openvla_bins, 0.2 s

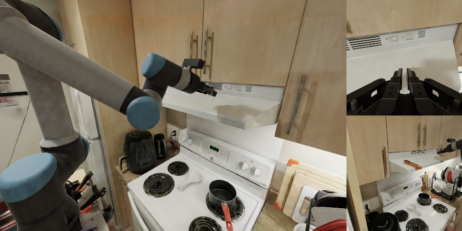R 161 -95 586, 80 20 57, 49 33 -81, 9. Camera 836, -2 -95 -33

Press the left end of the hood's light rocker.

155 123 141 138 126 108 1
